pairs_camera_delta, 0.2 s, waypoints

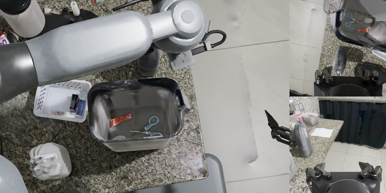R 331 20 1121, -33 -62 71, 92 -39 8, 89. L 23 -110 1056, -8 6 99, -94 33 -10, 69. Camera 1337, 0 -23 -97

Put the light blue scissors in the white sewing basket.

L: position x=-9 y=+17 z=-8 rotation rx=-0.6 ry=-0.4 rz=-8.7 grip=+2
